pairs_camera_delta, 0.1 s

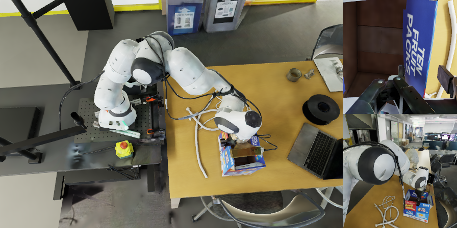R 308 167 1150, -2 44 90, -99 8 -6, 52. Camera 1319, -1 -45 -89

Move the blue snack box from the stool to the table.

position x=-1 y=+3 z=+10 rotation rx=-0.9 ry=+1.6 rz=+0.2 grip=+1
